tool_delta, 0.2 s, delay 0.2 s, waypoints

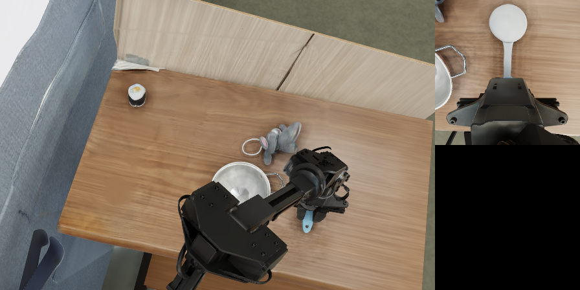R 149 858 276, -4 100 -8, 98 2 -18, 17. Camera 883, 0 91 42, 100 0 0

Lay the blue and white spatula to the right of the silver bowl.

R498502508500500501517
